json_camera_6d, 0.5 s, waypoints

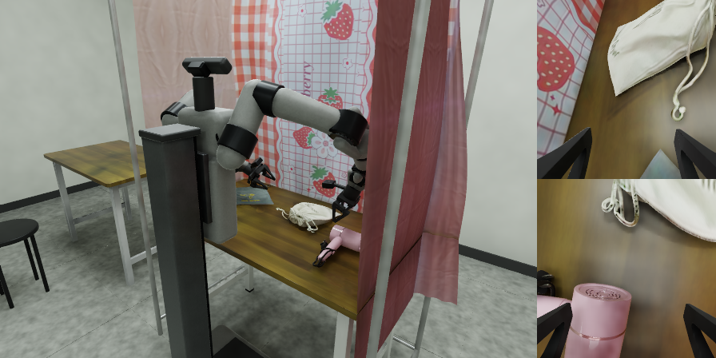R 269 137 1230, -32 82 48, 50 -29 82, 90. L 5 19 1522, 82 55 -15, -54 66 -52, 63. Camera 651, 0 -94 -34
{"right": {"position": [0.269, 0.137, 1.230], "rotation": [-0.806, -0.500, 0.316, 0.499, -0.289, 0.817], "gripper": 0.090}, "left": {"position": [0.005, 0.019, 1.522], "rotation": [0.188, -0.512, -0.838, -0.543, 0.656, -0.524], "gripper": 0.063}}

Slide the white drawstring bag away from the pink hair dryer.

{"right": {"position": [0.205, 0.106, 1.319], "rotation": [-0.756, -0.653, 0.039, 0.312, -0.307, 0.899], "gripper": 0.090}, "left": {"position": [-0.043, 0.025, 1.612], "rotation": [0.537, -0.635, -0.556, -0.377, 0.409, -0.831], "gripper": 0.063}}
